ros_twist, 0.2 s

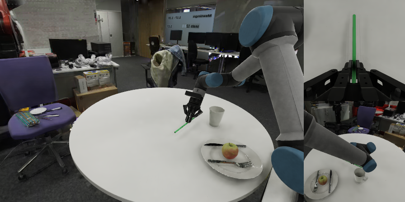R 591 -158 49, -2 54 -84, 100 2 -1, 7. Camera 174 611 562, 62 -66 -42, -73 -69 0

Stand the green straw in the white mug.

twist: {linear: {x: -0.012, y: -0.020, z: 0.173}, angular: {x: -0.17, y: 0.00, z: 0.00}}
gripper: {position: 0.000}
